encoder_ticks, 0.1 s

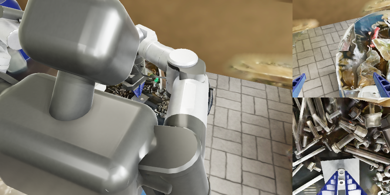R joints -95 -14 74 -55 -85 86 -97, 407 33 16, 0 0 -100, 94 -34 0, 12. L joints -13 46 29 -131 59 87 82, 438 317 201, 78 -22 -58, -25 -97 3, 103. Camera -172 -220 773, 59 22 -78, 35 -94 0
964,1891,2889,1418,1084,3032,945,12,1895,2576,2379,552,2720,3038,2983,103

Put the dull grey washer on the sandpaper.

965,1891,2890,1418,1085,3031,944,24,1895,2576,2379,552,2720,3038,2983,103
